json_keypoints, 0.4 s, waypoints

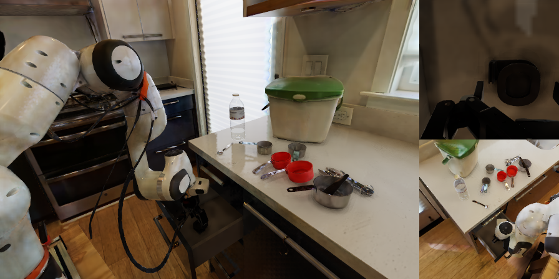R 491 50 -282, 10 -10 -99, 18 98 -8, 82. Camera 85 -458 386, 65 64 -41, 67 -73 -8
{"arm": {"points": [479.1, 62.5, -163.1, 482.3, 0.2, -277.6, 500.6, 100.0, -286.1]}}

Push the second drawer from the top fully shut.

{"arm": {"points": [428.8, 73.9, -40.2, 427.7, 16.5, -155.5, 445.4, 108.2, -163.3]}}
